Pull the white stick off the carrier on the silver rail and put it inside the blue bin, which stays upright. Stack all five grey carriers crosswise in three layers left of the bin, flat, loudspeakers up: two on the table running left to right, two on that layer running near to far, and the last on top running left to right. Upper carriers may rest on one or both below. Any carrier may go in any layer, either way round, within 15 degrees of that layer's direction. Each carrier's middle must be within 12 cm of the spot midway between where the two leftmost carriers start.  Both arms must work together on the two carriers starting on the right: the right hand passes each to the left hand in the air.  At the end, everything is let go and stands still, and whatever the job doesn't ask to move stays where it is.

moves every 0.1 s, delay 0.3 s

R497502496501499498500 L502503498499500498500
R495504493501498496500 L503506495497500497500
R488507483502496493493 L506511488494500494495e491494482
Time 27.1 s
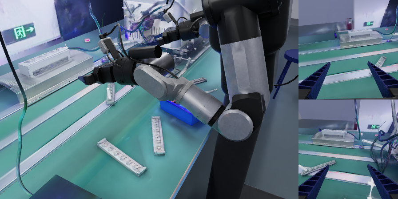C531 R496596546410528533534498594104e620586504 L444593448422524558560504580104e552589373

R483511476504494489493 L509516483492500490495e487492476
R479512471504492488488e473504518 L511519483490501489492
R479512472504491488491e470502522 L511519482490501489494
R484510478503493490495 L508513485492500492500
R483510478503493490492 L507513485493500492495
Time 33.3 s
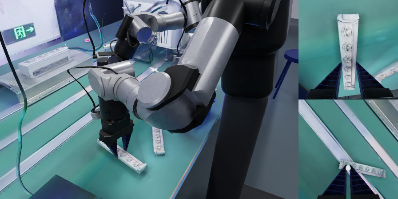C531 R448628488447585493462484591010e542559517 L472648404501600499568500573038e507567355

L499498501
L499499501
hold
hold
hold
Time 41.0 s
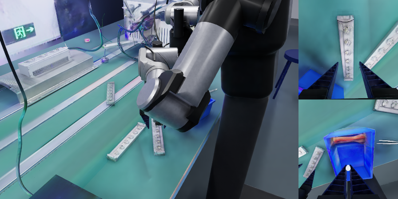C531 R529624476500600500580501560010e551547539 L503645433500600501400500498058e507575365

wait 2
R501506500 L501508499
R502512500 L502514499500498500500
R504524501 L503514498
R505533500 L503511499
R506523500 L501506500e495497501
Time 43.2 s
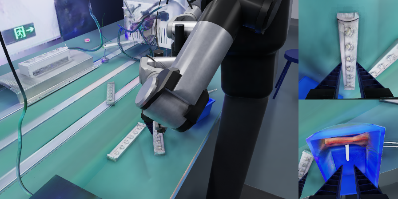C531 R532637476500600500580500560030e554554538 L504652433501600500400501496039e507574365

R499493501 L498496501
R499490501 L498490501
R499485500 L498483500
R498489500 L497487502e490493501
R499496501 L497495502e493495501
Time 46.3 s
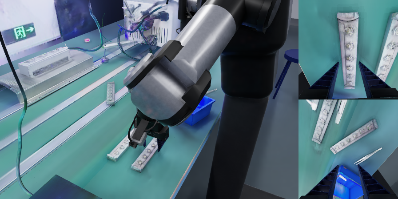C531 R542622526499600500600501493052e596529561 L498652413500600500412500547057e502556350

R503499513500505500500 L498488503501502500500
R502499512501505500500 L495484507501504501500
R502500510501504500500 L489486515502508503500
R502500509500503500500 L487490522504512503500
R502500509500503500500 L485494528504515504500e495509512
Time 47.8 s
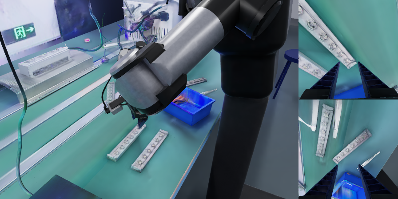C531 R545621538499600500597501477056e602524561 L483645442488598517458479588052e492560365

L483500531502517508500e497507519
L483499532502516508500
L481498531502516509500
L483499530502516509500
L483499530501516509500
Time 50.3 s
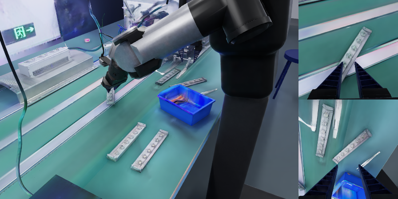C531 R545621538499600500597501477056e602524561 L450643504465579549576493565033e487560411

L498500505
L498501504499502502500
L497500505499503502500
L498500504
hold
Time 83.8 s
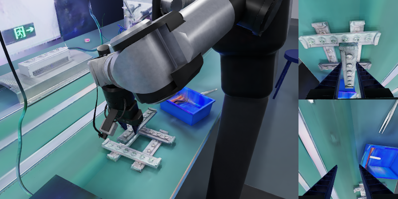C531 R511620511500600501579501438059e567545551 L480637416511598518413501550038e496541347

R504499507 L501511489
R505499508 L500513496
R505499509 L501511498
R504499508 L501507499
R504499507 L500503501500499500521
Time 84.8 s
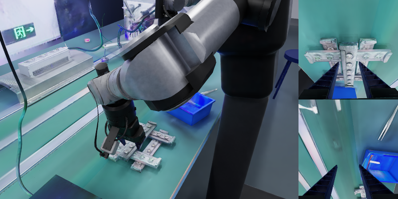C531 R515619518500600501579501438059e573543554 L481645407510598518412500547057e501542343

L499476500
L499473500
L499475500
L500480500
L500487500
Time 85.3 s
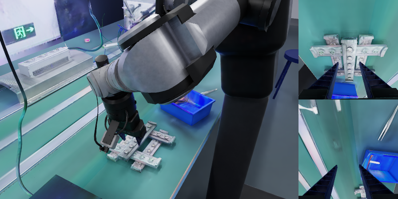C531 R515619518500600501579501438059e573543554 L481639407511598518412501547058e500537342

L500490500
L500490499
L500490499
L500492500
L500492500
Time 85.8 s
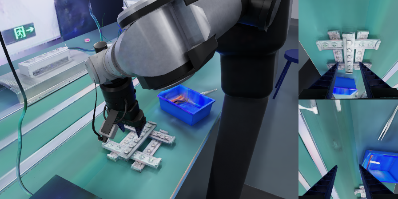C531 R515619518500600501579501438059e573543554 L481631408510598518412501547058e500531341

L499492500
L499492500
L500494500
L499497500
hold
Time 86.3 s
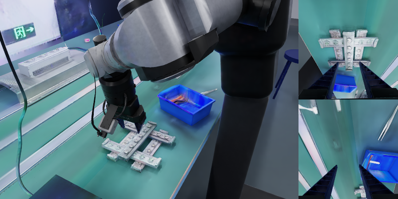C531 R515619518500600501579501438059e573543554 L481627407511598518412501547058e500527341

hold
hold
hold
hold
hold
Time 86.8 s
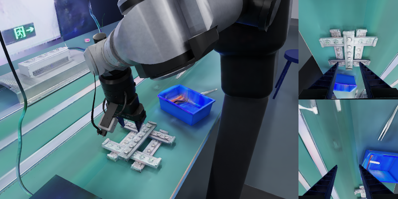C531 R515619518500600501579501438059e573543554 L481626407510598518412501547058e500526341

hold
hold
hold
hold
hold
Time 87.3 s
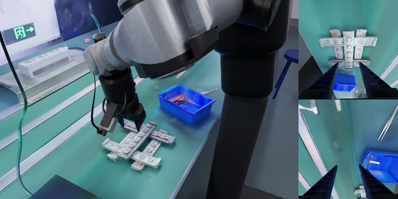C531 R515619518500600501579501438059e573543554 L481626407510598518412501547058e500526341

hold
hold
hold
hold
hold
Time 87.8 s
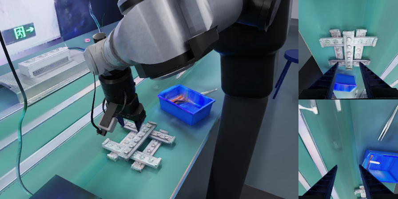C531 R515619518500600501579501438059e573543554 L481625407510598518412501547058e500526341

done
